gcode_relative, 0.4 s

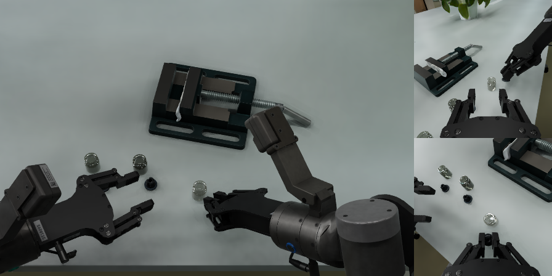R 467 -35 41, 48 56 -67, 54 -80 -28, 11. L 461 68 79, 48 -86 -17, -88 -47 -9, 36. Camera 155 8 735, 51 -4 -86, -1 -100 4

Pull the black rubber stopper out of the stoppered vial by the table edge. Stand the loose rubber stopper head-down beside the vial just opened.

T1 G91 G1 X-1.3 Y0.2 Z-11.5 A-9.5 B-2.4 C1.2 S5.6
T2 G91 G1 X0.0 Y0.0 Z0.0 A0.0 B0.0 C0.0 S36.6
